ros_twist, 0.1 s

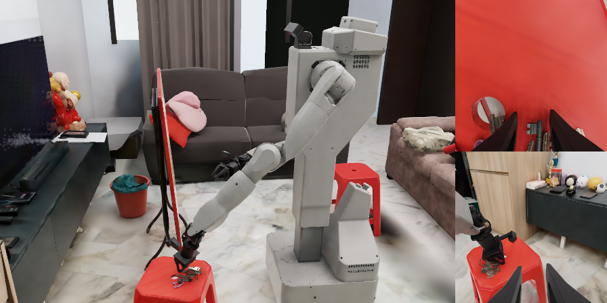R 507 56 313, 77 63 -8, 63 -77 0, 22. L 670 353 19, 28 -21 -94, -61 -79 -1, 29. Base. Camera 605 1825 1092, -9 -94 -34, -100 9 0

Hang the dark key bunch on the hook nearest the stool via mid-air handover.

right_twist: {linear: {x: 0.000, y: 0.000, z: 0.000}, angular: {x: 0.00, y: 0.00, z: 0.00}}
right_gripper: {position: 0.022}
left_twist: {linear: {x: -0.008, y: 0.004, z: -0.006}, angular: {x: 0.00, y: 0.00, z: 0.00}}
left_gripper: {position: 0.029}
cmd_vel: {linear: {x: 0.000, y: 0.000}, angular: {z: 0.00}}
